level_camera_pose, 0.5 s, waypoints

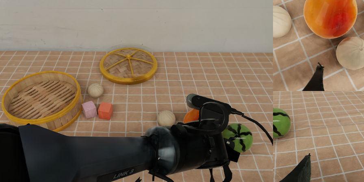R 374 397 155, 20 40 90, 98 -6 -19, 100. L 155 447 314, 25 79 56, 90 2 -43, 72. Camera 525, 1 67 74, 100 -1 0
R593599289520540590598494481100 L539612329525579556590502457072

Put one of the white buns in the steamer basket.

L546626335526579556590502456072
